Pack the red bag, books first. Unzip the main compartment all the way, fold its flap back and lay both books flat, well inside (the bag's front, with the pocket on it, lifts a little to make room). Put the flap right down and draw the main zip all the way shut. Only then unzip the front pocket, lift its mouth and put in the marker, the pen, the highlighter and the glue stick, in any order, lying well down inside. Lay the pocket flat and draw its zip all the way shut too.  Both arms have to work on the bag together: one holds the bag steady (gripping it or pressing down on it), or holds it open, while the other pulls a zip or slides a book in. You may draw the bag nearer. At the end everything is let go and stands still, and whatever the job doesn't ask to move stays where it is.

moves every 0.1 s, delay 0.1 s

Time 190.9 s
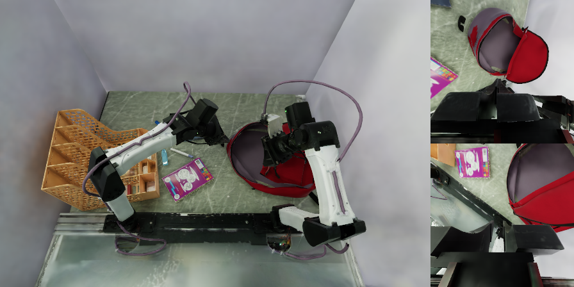C559 R540676341458590514576526559017 L508684365553579530581442511000

R436534540489492492491 L409545438471512537500
R435532543492490492495 L410540439474507535500
R434532543493488492494 L409535444478503533500
R434533541493486492500 L405532447481500533500
R438535536493484492500 L405526450483500533500
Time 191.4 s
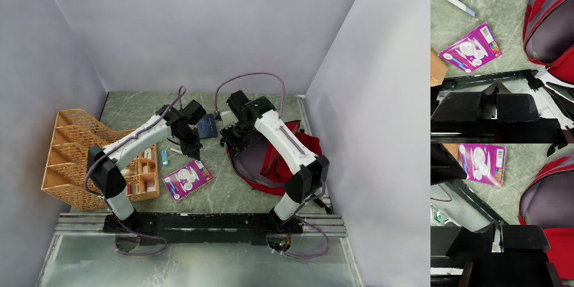C559 R514689355465594493568530567006 L482698350520598504596480517000

R443538532492483492500 L407524452484499533500
R461548519493486493495 L414531456486499530500
R477557510495490495495 L421539458487499527500
R496568500496494496500 L437553465490500519500
R501576500499496499500 L453563472494501511500
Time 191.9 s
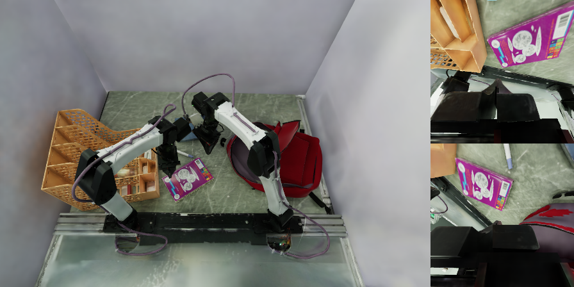C559 R496708364473594481561532573000 L454711336485598488597517519000

R501559502501497500500 L472547485498501504500
R499534505503497502500 L487526495
R496510509504497503500 L497506503504501497500
R499504505503497502500 L496501500
R504503500500497500500 L493499495
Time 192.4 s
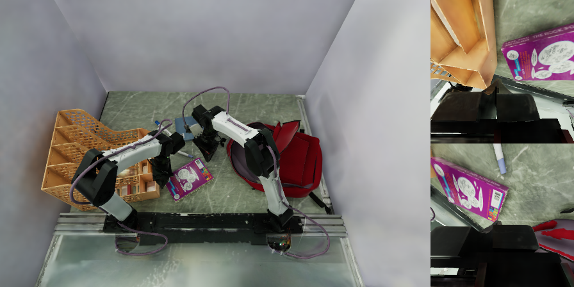C559 R495722365473594482560532573000 L449724334483598489596519519000

R505503498500497499500 L492499492
R506503497499498498500 L492499492
R506503497 L494500493497500502500
R505502497 L495500495497500502500
R505502497 L496500495
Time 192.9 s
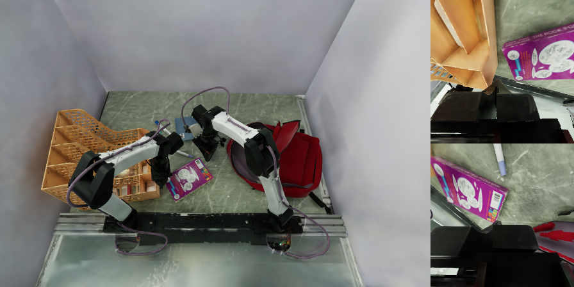C559 R495723365473594481558531575000 L447723333483598489596519518000

R504501498 L497500496
R503500498 L498500497
R502499500
hold
hold
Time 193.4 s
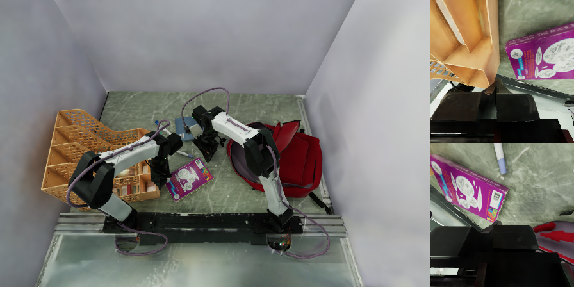C559 R496723365473594481558532575000 L447723332482598487596520518000

hold
hold
hold
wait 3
R502509497 L504511497
R505518493 L507520493500501500500
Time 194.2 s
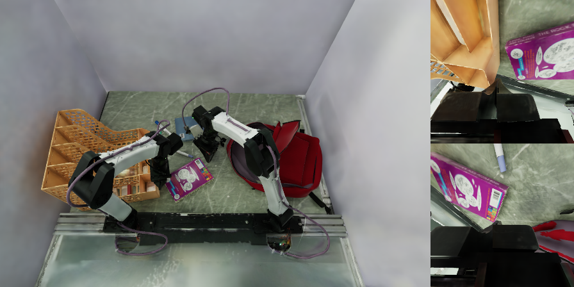C559 R496723365474595481558531575000 L447723332482597487596521518000

R507525491 L508527493
R505524493 L510529496
R498510501504501504500 L510521502503500497500
R494507505505501505500 L510518504504499497500
R493505505505501505500 L509516504504499497500
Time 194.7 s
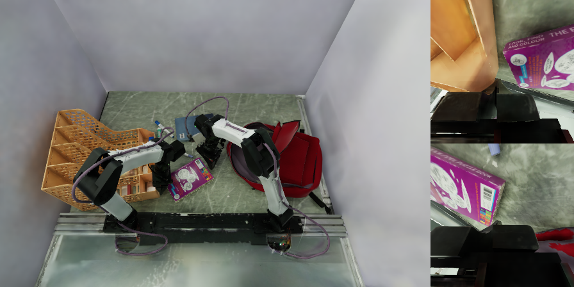C559 R499734361477595477559532574000 L447732329480597486596522516000

R495506504504501504500 L508516503503499497500
R496504502503501503500 L506513502
R496503502503501503500 L506512502
R497504501503501503500 L507511503
R498506500502501502500 L506512502
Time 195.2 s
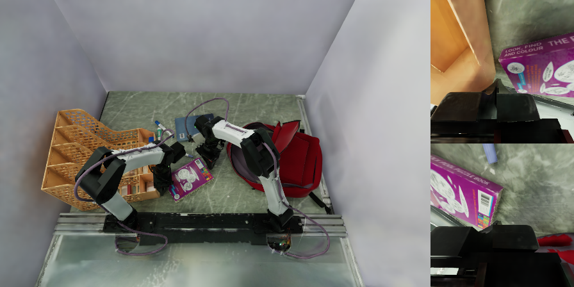C559 R499736362476595479559532574000 L447736330480597487596522517000

R498507500 L506512501
R497506501502501502500 L506512501
R497505501 L506509501
R498504500 L505508501
R499503499 L505508500
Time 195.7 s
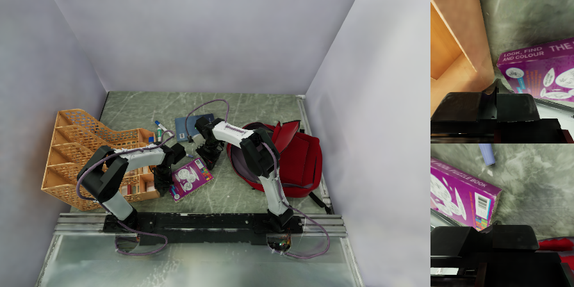C559 R499738362475595480559531575000 L447737330480597487596522517000

R499503499 L505508500
R499503499 L505508500
L505508500
L505508500
L505508500
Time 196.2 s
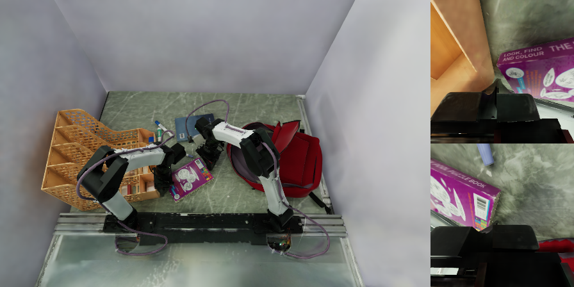C559 R499738362475595480559531574000 L447737330480597487596522517000

R496498504 L504502506
R492496509 L503497512
R488495506500499502500 L508497516502500497500
R484495503 L514498520504499496500
R481494495497499504500 L522499524507499492500
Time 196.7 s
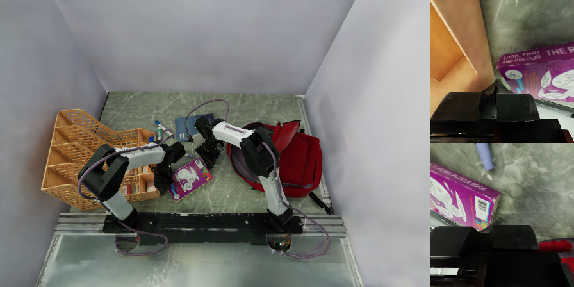C559 R497738363473595482559531574000 L448737332481597487596521518000

R477493490495498507500 L528499528510499489500
R487493487494500506500 L534498526511499486500
R498494486494503504500 L540497524511499484500
R504495483494505504500 L544497524513500483500
R509494481495506504500 L548496524514500481500
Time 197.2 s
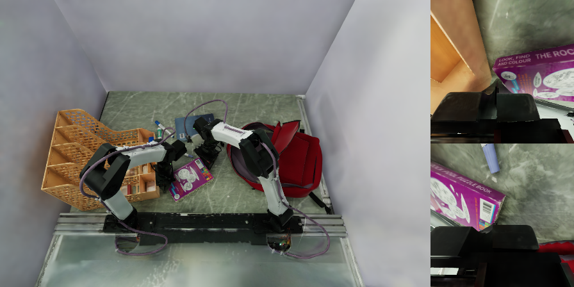C559 R497738361472594481560533573000 L449737333482598488596520518000

R513492482496506504500 L553494525516500477500
R514492484496506504500 L556493526517500473500
R513492487497507504500 L557492525517498471500
R512492489498507504500 L556492523517497469500
R511492489498507504500 L556491521516497468500
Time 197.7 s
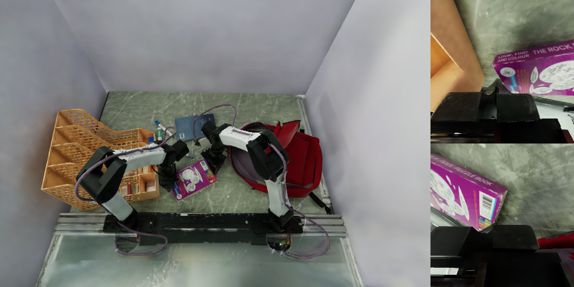C559 R505738355470594481567534566000 L455736335493600498598507518000

R512491490499506504500 L557490520515497467500
R513491491499506504500 L557488519515497466500
R513491491499507504500 L556487518514498465500
R512491492500507504500 L554485517513498464500
R510491493500507504500 L551483516512499464500
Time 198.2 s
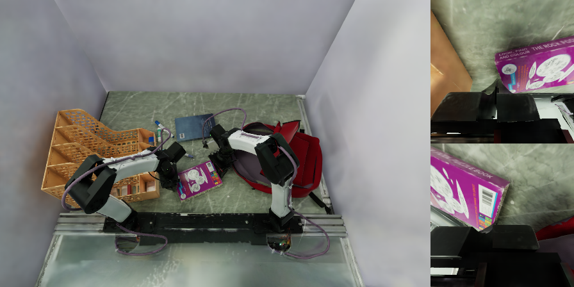C559 R512738351469594483572535561000 L462737335512599506597487522000

R505491496500505504500 L546482516511500469500
R503491497500504505500 L543481515510500471500
R502491498501503505500 L540480516509500473500
R502491497501503505500 L538480515508500473500
R502490497500503505500 L537479515508500474500
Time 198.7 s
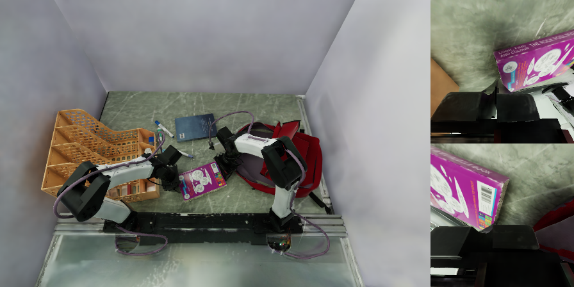C559 R517738348468594485575534557000 L467738334530595510592469523000

R501490499501504505500 L535479514508500473500
R502490499501505506500 L535480514509500473500
R501490499501504506500 L533479514509500473500
R498490500501503506500 L531479515508501477500
R495491501500501505500 L529478515508501480500
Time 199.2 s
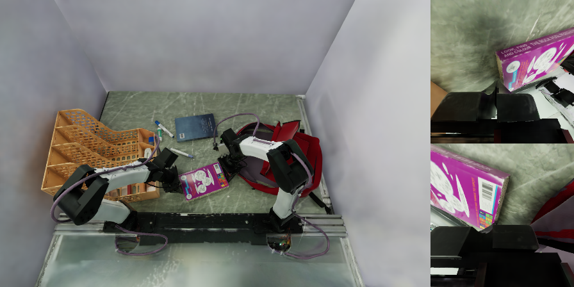C559 R519738347466593488577535554000 L469739334541590511587457524000

R494491502500501505500 L527477515508502483500
R494491502500501505500 L526478515508502484500
R493491502500500505500 L525478515508502485500
R493492501500500505500 L525478515508502485500
R493492501500500505500 L524479514507502485500
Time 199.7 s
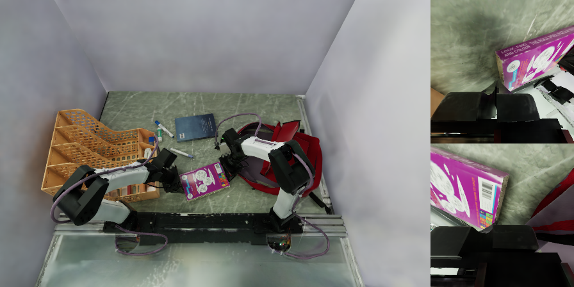C559 R520737348466593489577535553000 L470738334543590512586456524000

R492493500500499504500 L523480514507501486500
R492494499499499504500 L522481514507501487500
R492496498499499504500 L521482515508501488500
R492496499499499504500 L520483516508501489500
R491496499499499504500 L520484516508501489500
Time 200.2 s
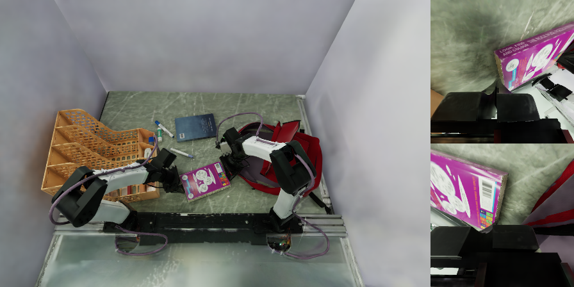C559 R520736348465593490578535553000 L471737333545589511585454524000

R491496499499499504500 L520484516508501489500
R491496499499499504500 L520484516508501489500
R498498500499499504500 L514487512508501489500
R504499502499499504500 L509490508508501489500
R504500506499499501500 L503493505508501490500
R503501508500498498500 L497498502507501493500
R502503507500498496500 L495502501505501497500
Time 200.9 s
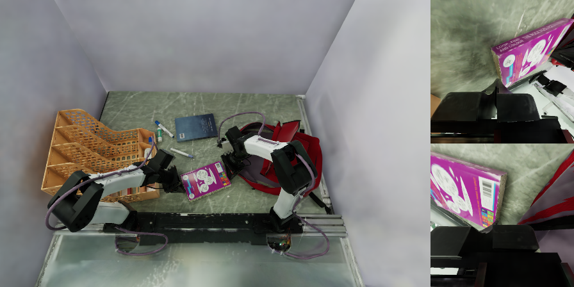C559 R521736349463592490578537551000 L472735334553583515580445523000

R500503511500498493500 L492506501502500500500
R499504514500499490500 L490508500501499503500
R499506515500499488500 L488509500500498504500
R501509510500499488500 L489510500500498505500
R503510508500499487500 L489510501499497506500
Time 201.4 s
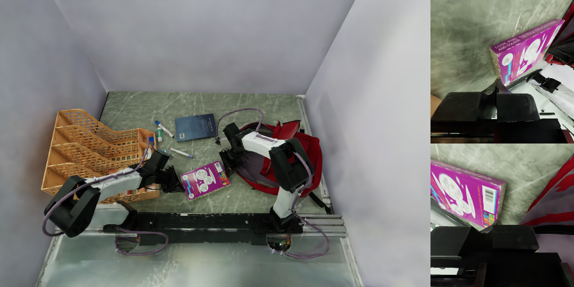C559 R519734353466593490578534552000 L471735334556581517578441523000

R504510508500500487500 L488510502498495507500
R503510511500500486500 L488510504497494508500
R502510512500501486500 L487510505496492509500
R503509510500500487500 L487510506497492509500
R505509507500500489500 L487510505497494509500
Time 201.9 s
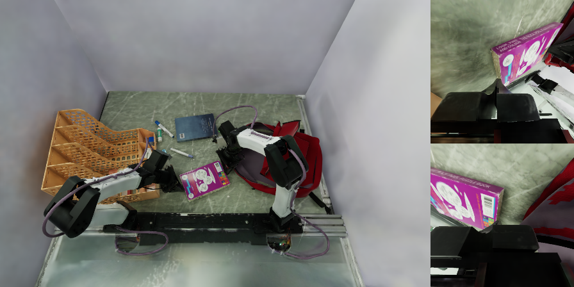C559 R517735356472595490581529551000 L470735335555581517577442528000

R507509504500500490500 L488510505498495509500
R507509503500500491500 L488509505499496509500
R507509503500499491500 L489510504499497509500
R507509503500499492500 L489510504499497509500
R507508502501499492500 L490509503499498508500
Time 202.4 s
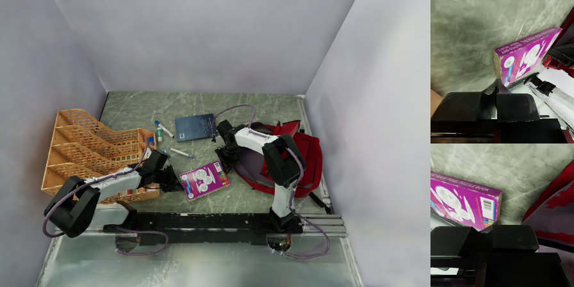C559 R517735357475596490582527551000 L470735336553583518577444530000

R508506501501500494500 L491508500499498506500
R506503501501500496500 L494505499500499504500
R504501501 L496504498
R503501501 L496503499
R501500500 L496503498
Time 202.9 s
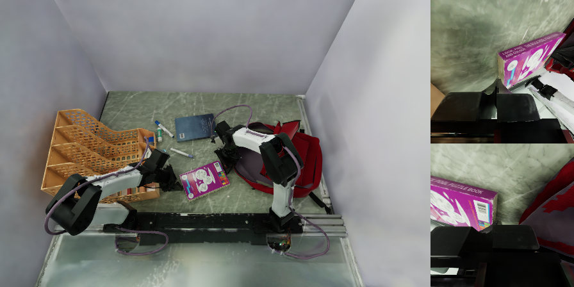C559 R518737357480598491583522552000 L468736336550585519579447532000

L497503498
L497502498
L498502498
L499502498
L499501498
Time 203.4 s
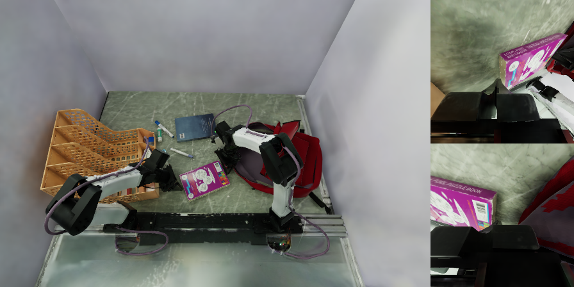C559 R519737357480598491583522552000 L468736336549585519579448531000

L499501498
L499501498
L499501498
L500501498
L499501498
L499501498
L500501498
L500501498
L500501498
R499501502 L501502501500500498500
R498502503 L504503504501500496500
R498503504 L504502505503500491500
R498504503 L504501505505500487500
R497506501 L509494510506501486500
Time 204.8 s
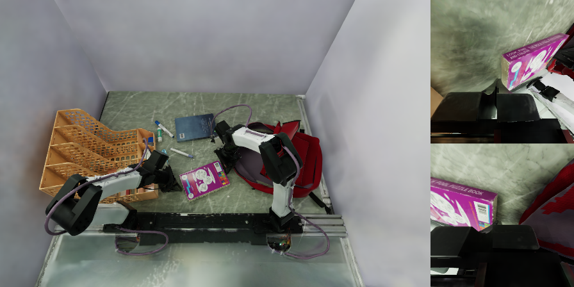C559 R518737357480597490583522552000 L467739336552583521576444532000

R496507499499499501500 L515485514508502486500
R496506499 L516484514508503490500
R495506499 L518481516509503489500
R495506500500500502500 L519479516509503489500
R494506500 L520477516509504488500
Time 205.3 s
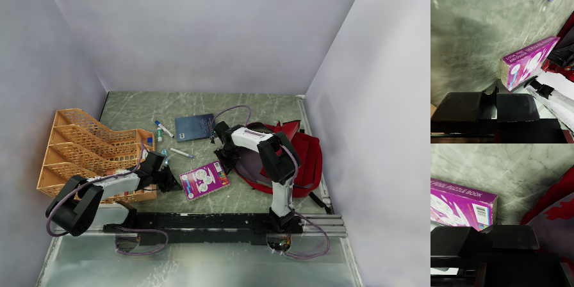C559 R517738357479597489583524551000 L468738339556579525573439530000

R494507499500499502500 L520477515509504488500
R495506499 L519478513508504489500
R495507498 L519477514508504489500
R494508498499499502500 L520475515509504488500
R494509498 L522473517509504487500
